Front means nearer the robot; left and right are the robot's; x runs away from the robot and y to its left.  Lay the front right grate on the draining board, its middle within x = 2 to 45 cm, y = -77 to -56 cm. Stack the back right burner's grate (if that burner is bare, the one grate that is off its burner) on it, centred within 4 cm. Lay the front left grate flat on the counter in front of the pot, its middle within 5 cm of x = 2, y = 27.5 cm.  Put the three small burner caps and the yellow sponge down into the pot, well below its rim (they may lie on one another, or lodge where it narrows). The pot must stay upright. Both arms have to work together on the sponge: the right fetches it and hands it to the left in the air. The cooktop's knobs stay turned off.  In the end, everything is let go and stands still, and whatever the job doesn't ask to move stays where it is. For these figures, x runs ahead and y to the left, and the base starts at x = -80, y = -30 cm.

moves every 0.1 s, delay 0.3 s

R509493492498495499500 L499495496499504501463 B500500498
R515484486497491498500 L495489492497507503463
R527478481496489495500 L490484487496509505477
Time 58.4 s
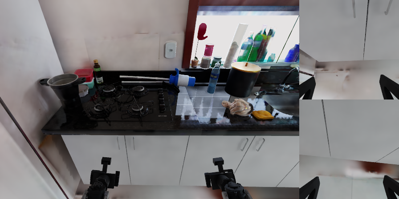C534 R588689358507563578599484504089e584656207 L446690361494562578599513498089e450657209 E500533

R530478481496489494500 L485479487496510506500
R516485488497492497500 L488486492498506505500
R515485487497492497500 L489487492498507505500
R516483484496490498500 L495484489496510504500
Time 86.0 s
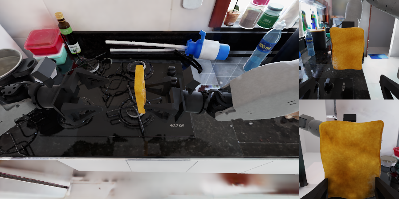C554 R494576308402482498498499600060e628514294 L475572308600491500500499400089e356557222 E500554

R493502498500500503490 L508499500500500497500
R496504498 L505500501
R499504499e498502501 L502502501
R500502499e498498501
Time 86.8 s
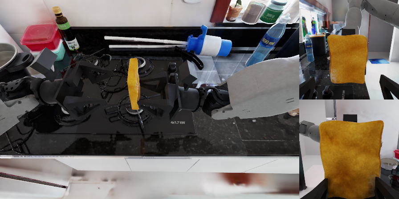C554 R491570305402479500500500600060e626512291 L477564306599486499499499400089e355558223 E500554

L523498498501501498500
L521499497
L517501498
L510501499
L508501498
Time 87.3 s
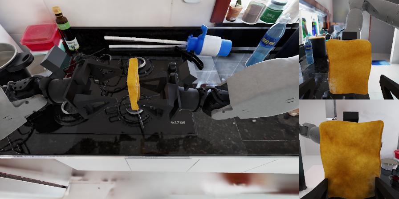C554 R491570305402479500500499600060e626512291 L485563306599484500500499400089e356561226 E500554

L508502500
L509502499
L509502499
L508502499
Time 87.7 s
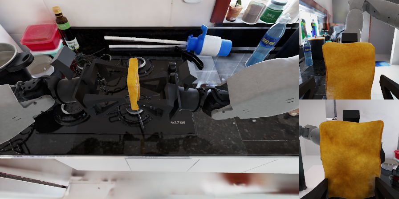C554 R491570305402479500500499600060e626512291 L488563306599484500500499400089e357564229 E500554

L508502499
L506501499
L504502499
L501502499
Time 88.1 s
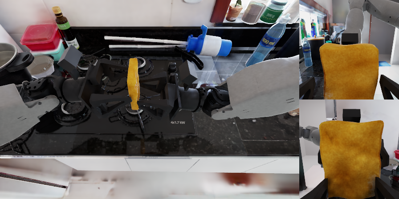C554 R491570305402479500500499600060e626512291 L491563306599484500500499400089e358566231 E500554

L500502499
L500502499
L501502500
L501502500
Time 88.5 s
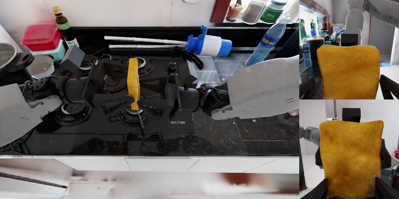C554 R491570305402479500500499600060e626512291 L492563306599484500500500400089e358567232 E500554

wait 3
L500501500500500500460
L500501500500500500460
L500501500500500500460
L500502500500500500460
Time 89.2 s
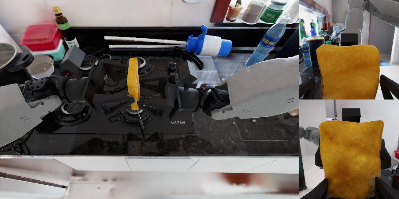C554 R491570305402479500500499600060e626512291 L492563306599484500500500400075e358567232 E500554

L500501500499500500460
L500501501500500500460
hold
hold
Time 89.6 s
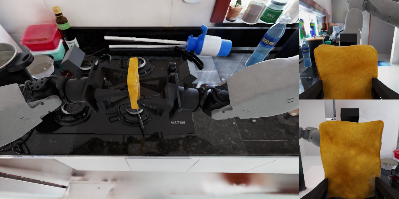C554 R491570306402479501501500600060e626512291 L492563306599484499499500400060e358567232 E500554

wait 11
R500501500500499499530
R500501500500500499530
R500501500500500500525
R500501503499501500506
R500502502
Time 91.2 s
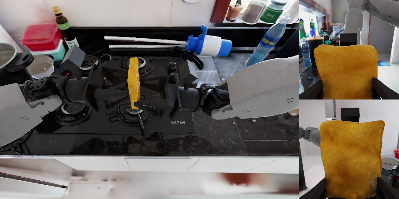C554 R491570305402479499499499600083e626512291 L492563306599484499499500400061e358567232 E500554

R500502502
R500502501
hold
hold
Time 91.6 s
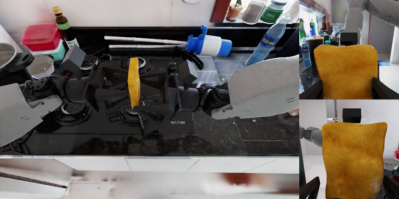C554 R491570305402479499499500600089e626511291 L492563306599484499499500400061e358567232 E500554

L486501500500500501490
L472500501500500502490
L463498505500499506490
L461496510500498509490
L463493511500499511490
L465490512501500512490
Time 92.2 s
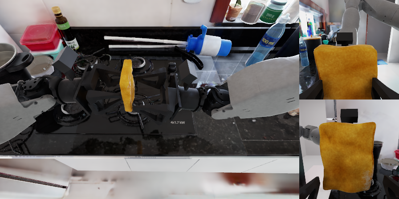C554 R491570305402479500500500600089e626511291 L485563305599487497497500400061e357562228 E500554

R499503502499501496500 L466489513501500513490
R498505504498503492500 L466489513501499514490
R498504506498504489500e503486491 L466491512502499514490
R497505505497504487500e501482490 L465490512502500514490
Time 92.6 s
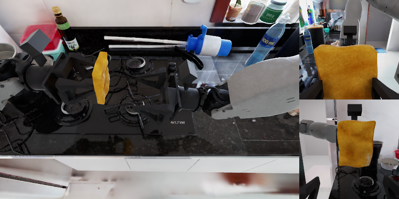C554 R490571306402481501500501600089e626510290 L471559309600504497497499400061e355553221 E500554

R498506506497504486500 L466491513501500514490
R498504507497504486500 L466491513501499513490
R497504507497504486500 L466493512501500513490
R497506505497504486500 L466494512501500514490
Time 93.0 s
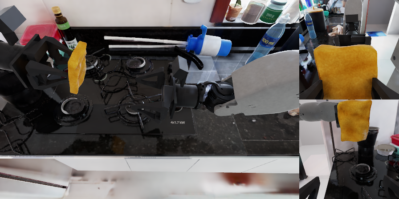C554 R490573308400500507507505600089e626504288 L457556314597525496496500400061e354549220 E500554

R497506505497504486500e475464492 L466495514502500513490
R497506505497504486500e471462491 L467495513501500513490
R495506504498503485500 L466498514501500513490
R495504504498503486500 L467497514501500513490
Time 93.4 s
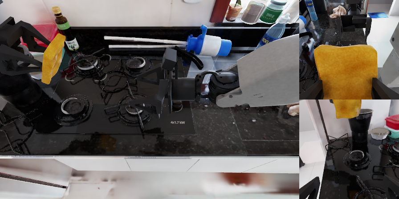C554 R489576312403520514516510598089e621494284 L443554318590544496495501400061e354549221 E500554

R497506507497504486500 L467498513501500513490
R498507508497504486500 L468499513501500513490
R497507508498504486500 L468500513501500512490
R496505508498504486500 L468501514502500512490
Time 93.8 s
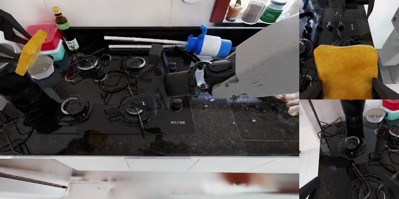C554 R488579313410541517523512597089e612482281 L428554323578562496494500400061e355551226 E500554

R497506508497504486500 L467502513502501513490
R497506508498504486500e491498501 L467501513501501513490
R497506509498504486500e494503505 L464502513503499514490
R498504505498502493500 L467499511502501513490e499474501
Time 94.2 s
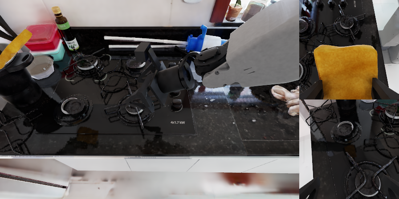C554 R487582316422559519531512594089e606476279 L415555328566575497495500400061e356552231 E500554

R501507507497503492500 L455499514502501518490e500464500
R499509507497504488500e488498512 L443501518502501522490e500450501
R497507507497504485500e482494518 L430504521502501527490e500444502
R495505506496504487500 L418508525502501531490e501440504
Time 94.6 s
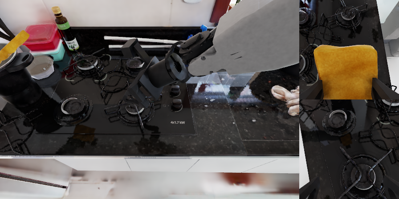C554 R487584319432571520537510592089e601474281 L413556329563578496493500400061e356550233 E500554

R500503506497503492500 L420511523502501530490e501446503
R497497500e498498508 L424515521502501528490e501456502
R499496500e509506505 L428520518502500527490e500465501
R502500502 L432521516501500525490e500469500
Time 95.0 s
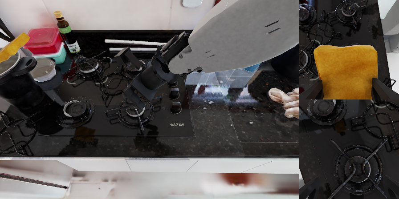C554 R487593324448583520543506590089e597478289 L410557333559581496494500400061e358549234 E500554

R502505504499502494500 L422520519501500529490e501462502
R500503504499502494500 L427515517502500527490e501464502
R497502503498502492500e486496508 L421515519502500529490e501467503
R497500501499501495500e495502506 L427516516502500526490e501474502
